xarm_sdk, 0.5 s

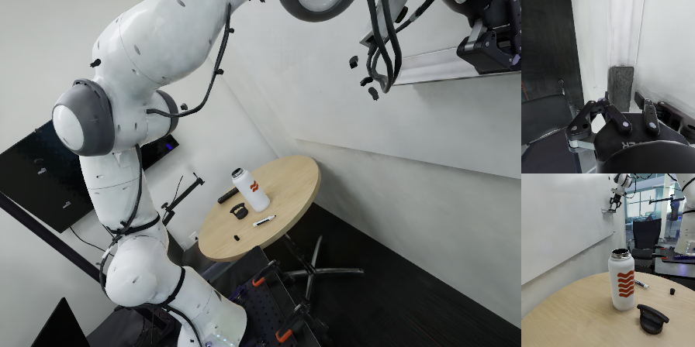R 670 -382 424, 50 3 -87, 87 -1 50, 61. Camera 269 -598 598, 12 92 -37, 77 -32 -55
arm.set_servo_cartesian([669.9, -381.8, 423.9, 150.2, -1.8, 90.6])
arm.set_gripper_position(594)

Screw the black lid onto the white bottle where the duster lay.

arm.set_servo_cartesian([627.5, -328.4, 451.2, 151.2, 4.4, 100.3])
arm.set_gripper_position(452)
